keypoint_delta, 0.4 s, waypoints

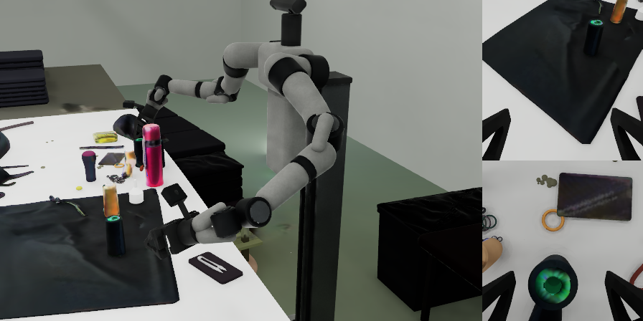R -425 681 2198, -51 86 1, 0 -1 100, 79. L -179 605 1143, -68 43 59, 65 0 76, 89. Base. Camera 824, 0 34 94, 100 0 0

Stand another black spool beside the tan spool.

R502546497501501494502503503 L500500500503500504497500497 B500500500
